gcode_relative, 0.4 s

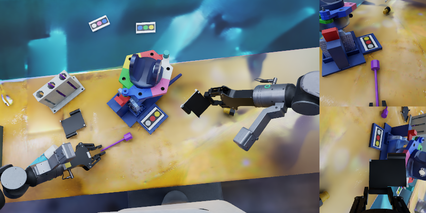R 346 -148 134, 26 69 -68, 44 54 72, 37. L 238 229 19, 30 -71 -64, -93 -37 -3, 18. Camera 151 -13 854, 25 3 -97, -9 -99 -6

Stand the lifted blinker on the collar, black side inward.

T1 G91 G1 X0.0 Y0.0 Z0.0 A0.0 B0.0 C0.0 S0.0
T2 G91 G1 X5.2 Y5.8 Z41.2 A0.5 B-0.6 C-1.2 S28.7
